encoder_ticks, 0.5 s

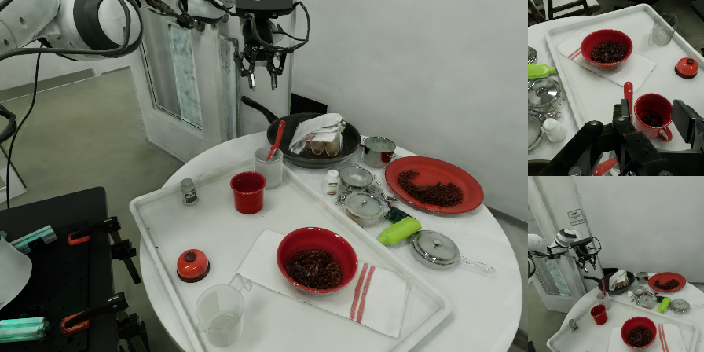R joints 35 72 -12 -25 -28 58 -51, 615 189 292, -24 -77 -59, -96 30 0, 41. Camera 308 -486 587, 33 72 -61, 91 -42 0
2450,2869,1907,1761,1734,2708,1466,41

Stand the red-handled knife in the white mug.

2453,2863,1902,1752,1738,2713,1467,42
